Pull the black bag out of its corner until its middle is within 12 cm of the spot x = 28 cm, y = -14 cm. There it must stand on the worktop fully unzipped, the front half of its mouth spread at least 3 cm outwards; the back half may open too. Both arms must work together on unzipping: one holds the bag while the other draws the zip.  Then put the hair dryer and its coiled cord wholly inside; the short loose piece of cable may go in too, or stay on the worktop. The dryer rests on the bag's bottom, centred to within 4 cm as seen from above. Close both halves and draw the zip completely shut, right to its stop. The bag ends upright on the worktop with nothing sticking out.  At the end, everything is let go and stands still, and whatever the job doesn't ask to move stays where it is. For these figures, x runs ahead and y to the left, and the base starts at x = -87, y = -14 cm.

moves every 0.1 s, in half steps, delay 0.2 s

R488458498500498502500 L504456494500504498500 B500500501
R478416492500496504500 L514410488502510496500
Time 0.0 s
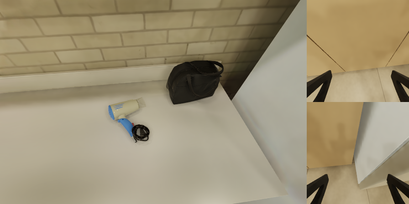C551 R605706205512552585599485495099e608685087 L465707206491553585599512503099e459685088

R470372498510494506500 L514364490512512496500
R472364498510494506500 L506364486512510496500
R474366500508494506500 L506370484510510496500
R476360502512494504500 L506368486510510498500
R476362500512496504500 L506362490512510498500
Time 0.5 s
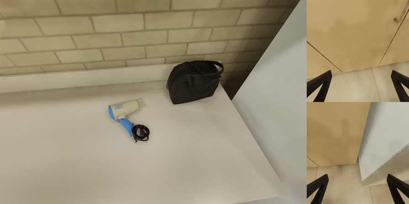C551 R599689202506556583599490499099e608684089 L469688202501555584600507495099e456684089

R476368496510496506500 L508354494514510496500
R472370498508494506500 L508356492514510496500
R474368500510496506500 L508360492514510498500
R470370504510496506500 L512362492512510498500
R462374504508496506500 L516362492510510498500
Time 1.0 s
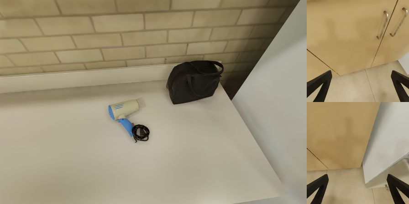C551 R593660202501554584600494503099e607682101 L472661198511553584599502486099e452681096

R458378508508498506500 L520364494510512498500
R456378512510498506500 L522366494510514500500e451442590
R458382516508498504500e631374611 L524370496510514500500e413412591
R460384518506500504500e733270624 L530376494508516506500
R488390520504504480500e733198618 L538382494506516508500
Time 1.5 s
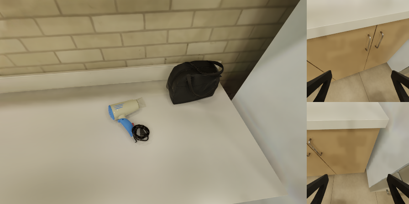C551 R584632204494551586600503505099e607669123 L476632196522551583597497476099e445671115

R482386526504506484500e628208603 L544384494504518510500e390324578
R462390532504504488500e542248586 L546384496504520510500e422326572
R470392538504508488500 L544386500504520510500
R476402540502510494500 L544390502502518506500
R470410540500508498500 L544394506500516504500e492364548
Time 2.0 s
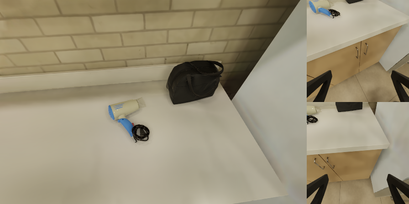C551 R575603210497548588600502503099e637614148 L486604195534551579592498461099e421634134

R460404540502506498500 L538392508500514506500e496364538
R458398540504506498500e446386522 L534390508500514504500
R462398540502508500500 L538392510500514502500
R466396540504510498500 L546394510498516502500e526390526
R476440528502506500500 L536432506500510502500e518424516
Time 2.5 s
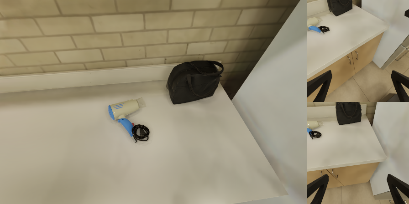C551 R568579219502548588600500497099e629584155 L496578195544554572585499448099e419605144

R492480512e484476502 L510468508
R500510504e500494498 L504506506
R504508502 L506508504
R506498500 L506508504
R506498500 L506508504
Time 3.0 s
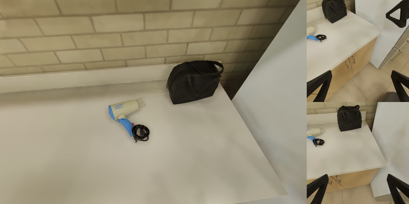C551 R563569223504547588600500495099e622574156 L500566195548554569582500443099e422592147

R504498500 L504506502
R506500500 L504504502
R504500500
hold
hold
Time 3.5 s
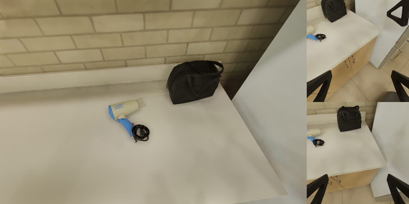C551 R563569223505547588600500495099e622574156 L501567195548554569582500443099e422592147

hold
Le486478484
Le474456470
L488496496e464438456
L484484494e464432450
L494498496e470432452
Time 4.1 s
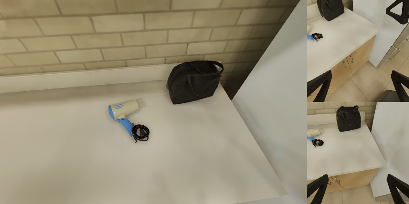C551 R564569223505547588600500494099e622574156 L504569196549555567581499441099e421589146

L500508496e474430450
L496502498e476424444
L492500500e478422440
L492502502e484422440
L492504502e490420440
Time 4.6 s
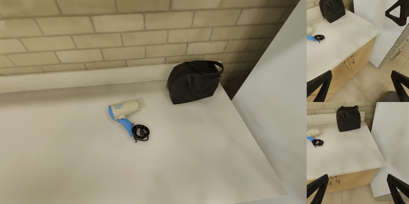C551 R564569223505547588600500494099e622574156 L503567196549554568581501442099e416574136

L492502502e493420438
L490500504e498432446
L490500504
L492502504
L494498504
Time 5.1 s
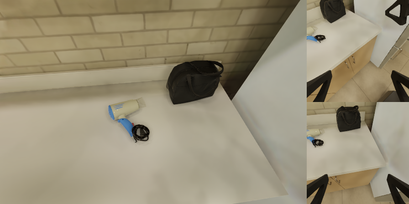C551 R564569223505547588600500494099e622574156 L503567195548555569581502442099e414561127

L496496502
L498496500
hold
hold
hold
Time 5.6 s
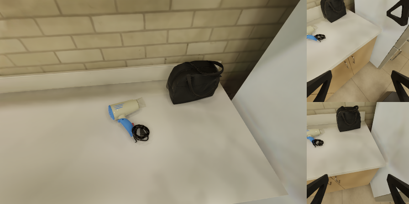C551 R564569223505547588600500494099e622574156 L502567196548554569582500443099e414558125

B504502500
B509504501
B513506501
B517507501
B519508501
